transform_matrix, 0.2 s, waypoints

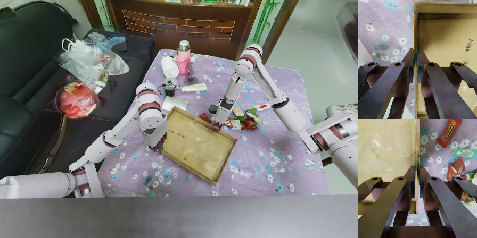R 466 -169 106, 2 1 -100, 84 -54 1, 6. L 378 63 107, 0 -1 -100, 84 -54 0, 5. Base. Head 0 57. Camera 117 1 716, 55 -2 -84, -1 -100 1
right matrix: 0.540 0.842 0.016 0.466 0.842 -0.540 0.009 -0.169 0.016 0.008 -1.000 0.106; gripper: 0.006
left matrix: 0.540 0.842 -0.003 0.378 0.842 -0.540 -0.011 0.063 -0.011 0.003 -1.000 0.107; gripper: 0.005
base: 0.000 0.000 0.000
head: 0.000 0.999

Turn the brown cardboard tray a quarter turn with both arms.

right matrix: 0.492 0.870 0.012 0.469 0.870 -0.492 0.010 -0.167 0.015 0.006 -1.000 0.098; gripper: 0.000
left matrix: 0.492 0.871 -0.005 0.368 0.871 -0.492 -0.007 0.060 -0.008 -0.001 -1.000 0.099; gripper: 0.000
